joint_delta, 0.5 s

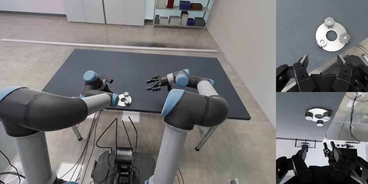R joints -193 -52 76 -89 -29 58, 723 -52 209, -1 90 -44, -100 -4 -7, 62. L joints -190 -68 108 -155 -99 19, 660 235 145, 38 -22 -90, -50 -87 0, 62. Camera -82 -15 947, 70 3 -71, 8 -100 3

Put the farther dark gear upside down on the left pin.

done
